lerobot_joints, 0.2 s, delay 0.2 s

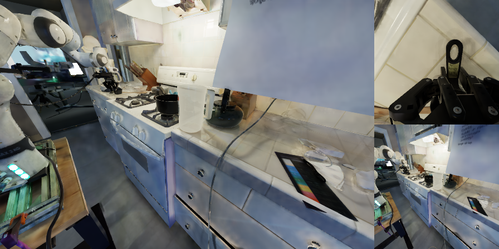R joints 43 45 4 -73 -6 124 7, 541 558 37, 9 6 -99, -67 74 -1, 26. Camera 203 -699 312, 64 60 -48, 69 -72 2
{"j1.pos": 43.1, "j2.pos": 44.5, "j3.pos": 4.2, "j4.pos": -72.8, "j5.pos": -5.6, "j6.pos": 124.1, "j7.pos": 7.3, "grip.pos": 30}

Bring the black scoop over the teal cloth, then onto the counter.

{"j1.pos": 42.9, "j2.pos": 44.0, "j3.pos": 4.7, "j4.pos": -74.4, "j5.pos": -5.5, "j6.pos": 125.0, "j7.pos": 7.2, "grip.pos": 0}
